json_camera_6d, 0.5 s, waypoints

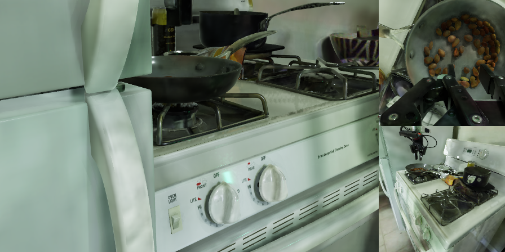R -14 -161 647, 1 96 29, -38 27 -88, 38. Camera 194, 0 -95 -30
{"arm": {"position": [-0.014, -0.161, 0.647], "rotation": [0.924, 0.101, -0.368, -0.381, 0.271, -0.884], "gripper": 0.038}}

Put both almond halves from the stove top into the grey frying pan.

{"arm": {"position": [-0.013, -0.161, 0.647], "rotation": [0.920, 0.107, -0.378, -0.392, 0.264, -0.881], "gripper": 0.038}}
